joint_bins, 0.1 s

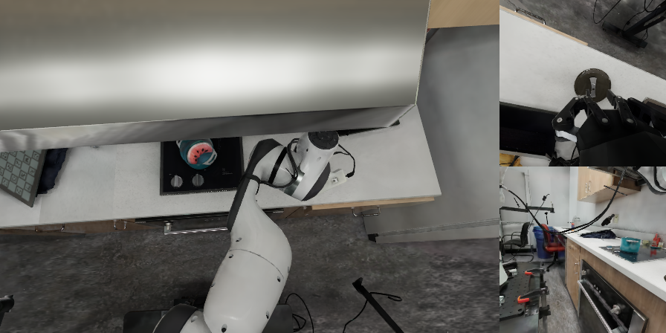R joints -19 37 -12 -85 8 120 -55, 625 -332 58, -1 1 -100, -38 92 2, 45. Camera 412 -162 953, 27 -2 -96, -5 -100 0

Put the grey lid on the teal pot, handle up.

128 129 128 128 128 129 128 131
